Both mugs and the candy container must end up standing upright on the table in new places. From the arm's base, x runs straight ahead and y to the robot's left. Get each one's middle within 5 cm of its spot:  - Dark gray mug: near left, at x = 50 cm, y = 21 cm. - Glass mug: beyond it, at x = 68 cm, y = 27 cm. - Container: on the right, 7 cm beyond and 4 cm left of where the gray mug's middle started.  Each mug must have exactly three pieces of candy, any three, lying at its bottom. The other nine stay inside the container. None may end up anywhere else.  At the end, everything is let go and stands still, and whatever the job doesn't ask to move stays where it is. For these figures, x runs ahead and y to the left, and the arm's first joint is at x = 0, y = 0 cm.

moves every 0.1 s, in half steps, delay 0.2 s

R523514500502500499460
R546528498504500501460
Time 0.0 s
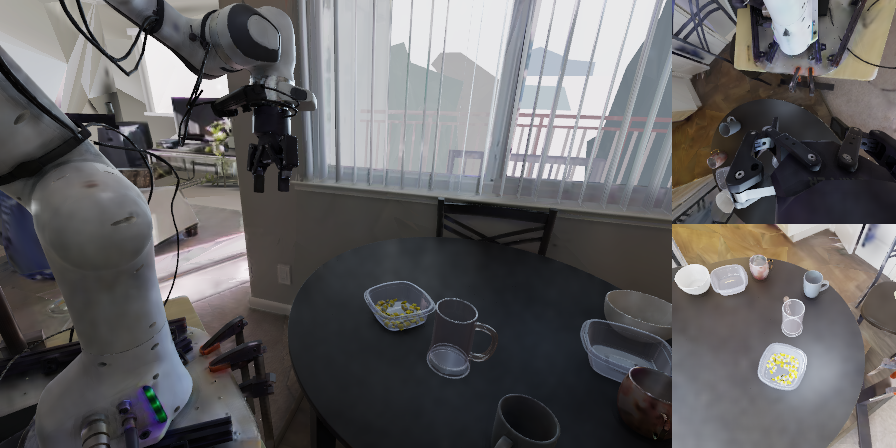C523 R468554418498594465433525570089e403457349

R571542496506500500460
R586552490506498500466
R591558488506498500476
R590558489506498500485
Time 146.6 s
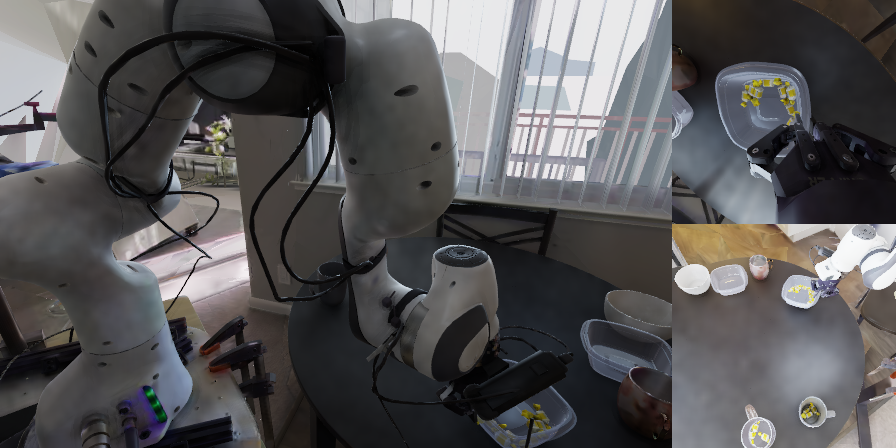C523 R565640364524597508408526469017e487491337

R516526490
R516522492
R515518495
R515512499502498495490
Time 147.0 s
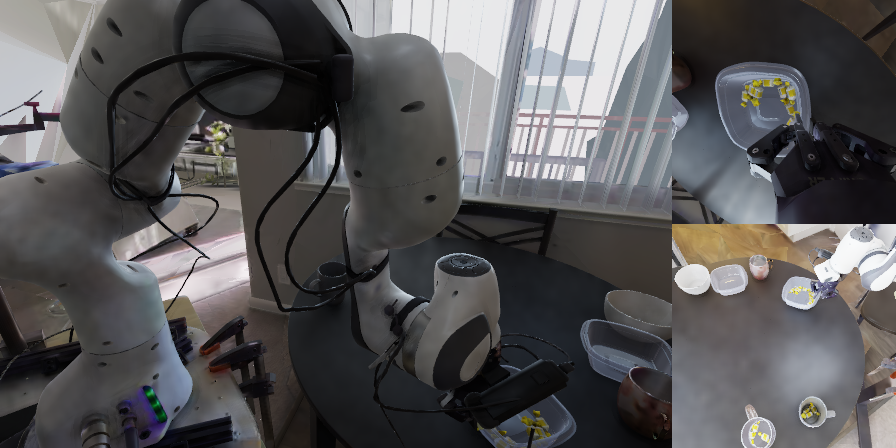C523 R565643363524597508408525470017e489493337

R513508500502498493490
R513508500
R511508500
R510506503
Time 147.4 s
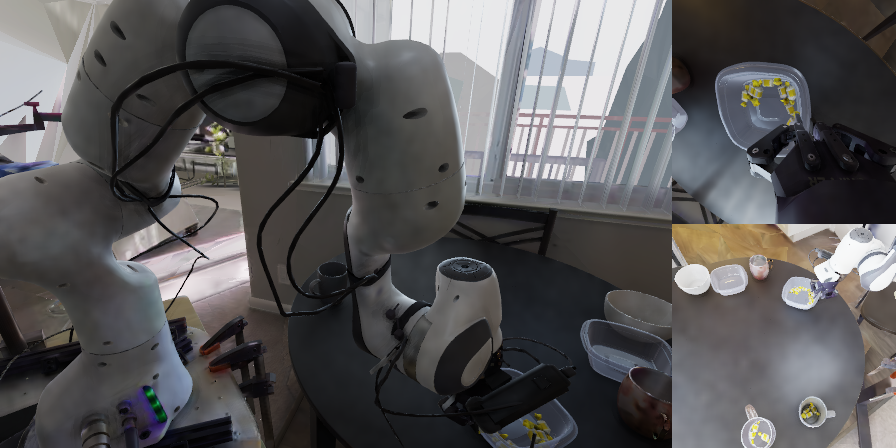C523 R566644363525597509408526470017e489494337

R508504504
R505502502
hold
hold
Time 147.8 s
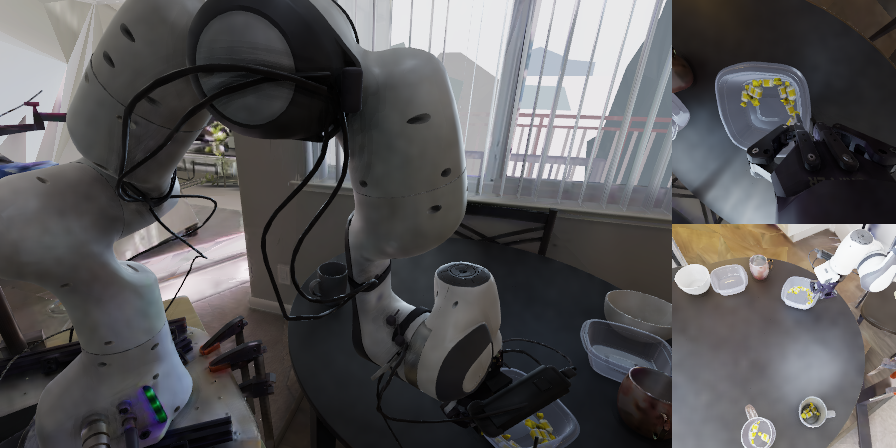C523 R567645363526596509409528468017e490495338

hold
hold
hold
R497500499499500503525
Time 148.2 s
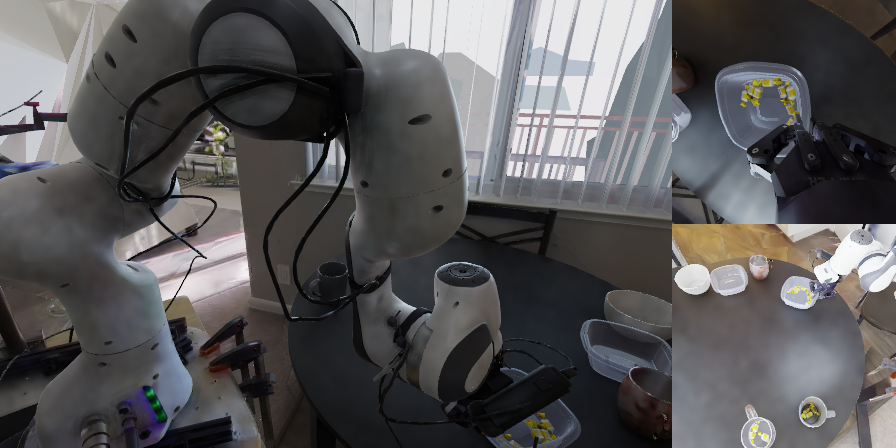C523 R567645363527596509409528469017e490495338

R497500499499500503525
R497498499499500503525
R497498499499500503517
R497496499499500503508
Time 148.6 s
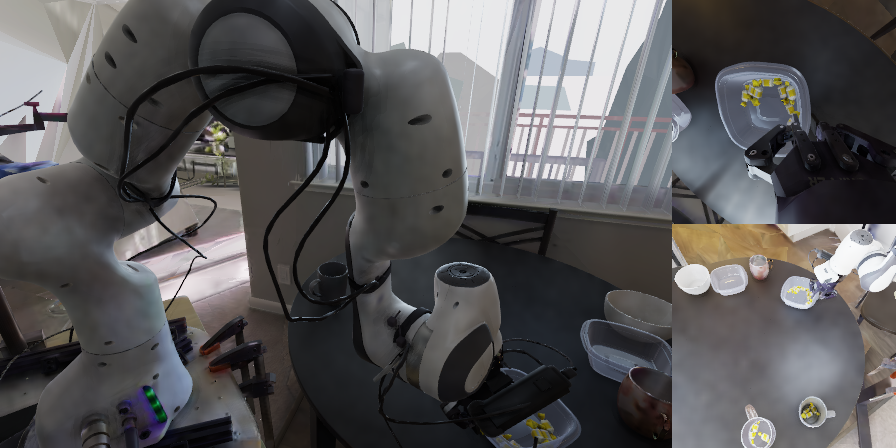C523 R567645363527596509409528469034e491495338

R497496499
R492472496
R485450495
R479426490
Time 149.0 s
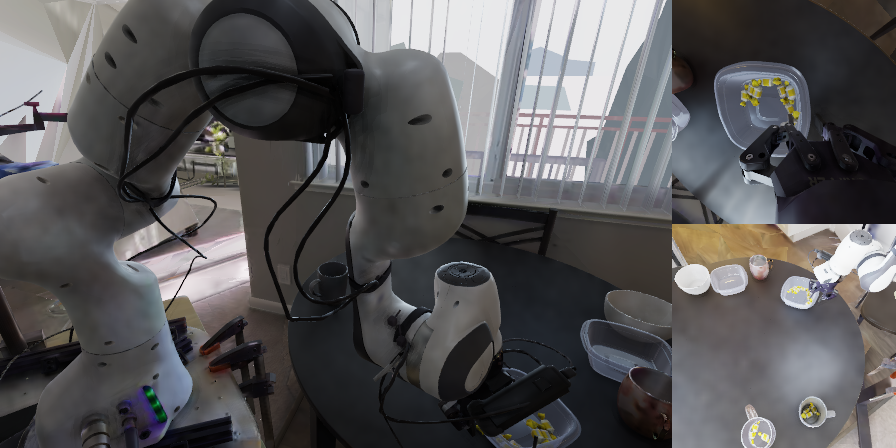C523 R567645364526596509409528469042e490494337

R472410487
R465400485495498510500
R459398487492498520500
R461398491488498530500
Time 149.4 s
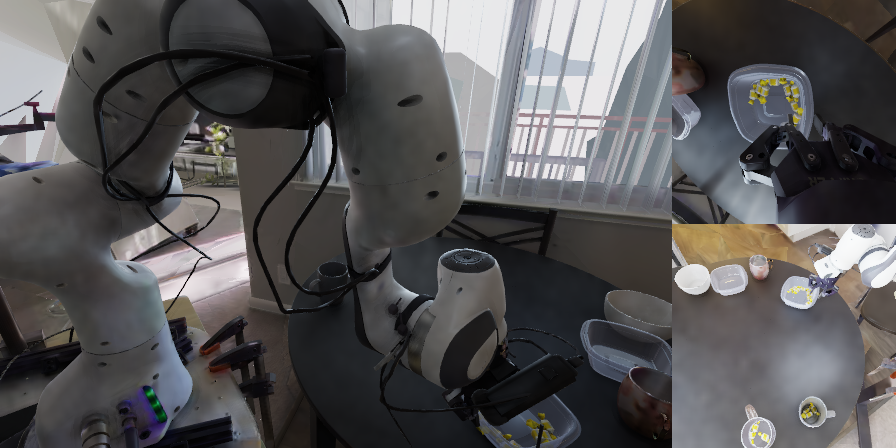C523 R568636363526596509409528470042e485490334

R461400493486496537500
R465402498487496539500
R472404500490496536500
R480430499494496525500
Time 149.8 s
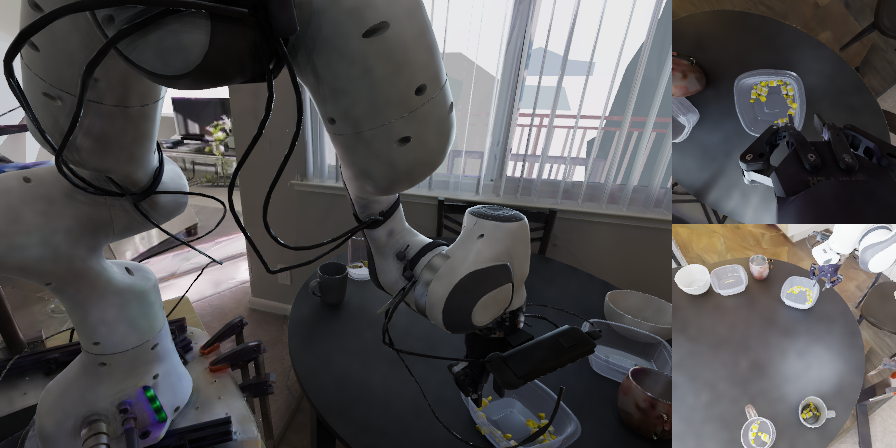C523 R565623362511599503405511470042e478482331

R487458498499496515500
R486482497501496508500
R487492498502496506500
R487494500503496503500
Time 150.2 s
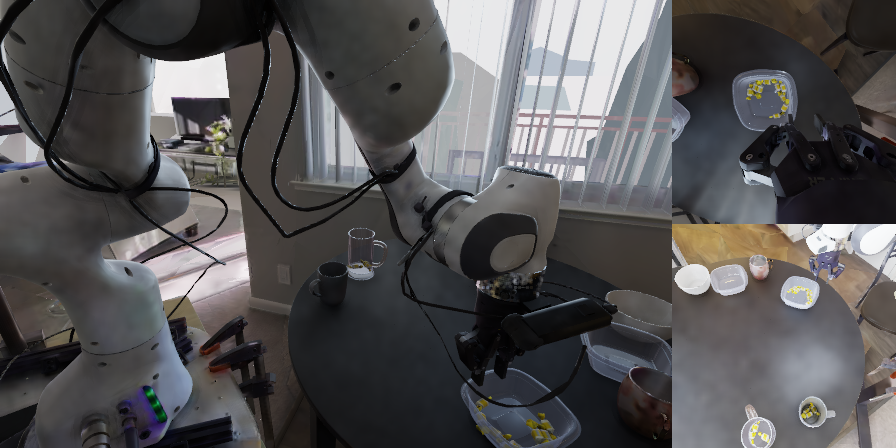C523 R564615362502600499405501469042e475478333

R488494502
R490494502
R490494502
R492494501
